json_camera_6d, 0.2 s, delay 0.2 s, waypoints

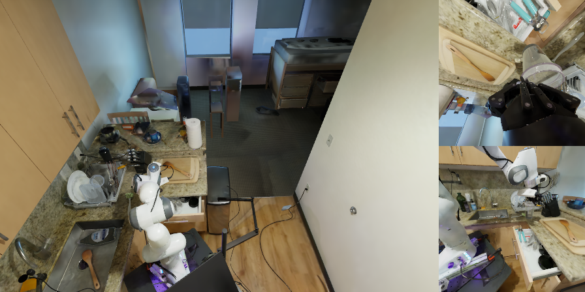R -535 267 1684, -29 36 88, -82 38 -43, 6. Camera 1547, 0 -75 -67
{"arm": {"position": [-0.535, 0.267, 1.684], "rotation": [0.495, 0.850, -0.181, -0.817, 0.385, -0.429], "gripper": 0.006}}

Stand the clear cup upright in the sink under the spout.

{"arm": {"position": [-0.537, 0.285, 1.645], "rotation": [0.513, 0.837, -0.191, -0.806, 0.392, -0.444], "gripper": 0.000}}
